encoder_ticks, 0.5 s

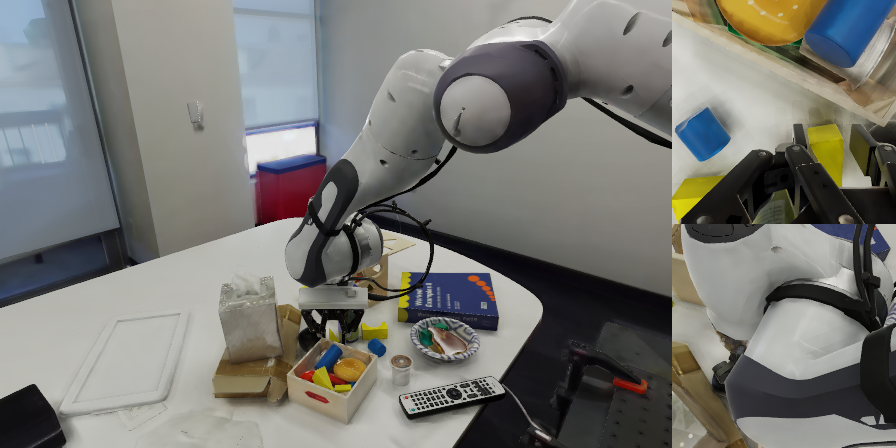R joints 10 64 -16 -89 26 148 33, 658 -54 34, -1 -1 -100, 80 60 -2, 39. Camera 155 523 610, 60 -71 -36, -77 -64 -3
2166,2772,1867,1037,2339,3733,2419,39

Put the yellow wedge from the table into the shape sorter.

2166,2772,1868,1035,2340,3742,2418,38
